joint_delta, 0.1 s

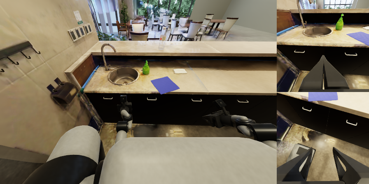R joints 53 42 62 -145 29 53 -47, 343 -381 121, 61 21 -76, 33 -95 0, 59. L joints 38 4 -6 -126 -9 12 1, 503 161 82, 97 4 -23, 4 -100 0, 0. Torso joints 720. Base. Camera 67 60 629, 70 0 -72, 0 -100 0

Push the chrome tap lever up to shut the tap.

R500500500500500500500499 B509506500
